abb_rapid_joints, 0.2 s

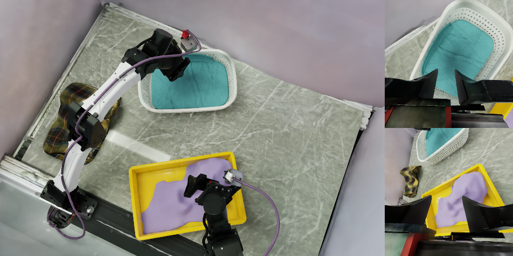R joints 41 52 38 -17 9 37, 234 -107 179, 74 44 -50, 20 -87 -46, 86. L joints -13 139 134 -46 13 14, 572 143 128, 56 -36 -75, -53 -85 1, 47. Camera 87 -132 1241, 26 12 -96, 41 -91 0
T_ROB_R: MoveAbsJ [40.5,52.4,38.0,-16.6,8.5,37.4], vmax, fine, tool0;
T_ROB_R: g_MoveTo 86.4;
T_ROB_L: MoveAbsJ [-13.1,139.0,134.2,-46.1,12.5,14.0], vmax, fine, tool0;
T_ROB_L: g_MoveTo 46.9;

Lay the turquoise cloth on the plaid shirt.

T_ROB_L: MoveAbsJ [-13.7,141.3,132.5,-44.6,10.7,14.1], vmax, fine, tool0;
T_ROB_L: g_MoveTo 47.7;
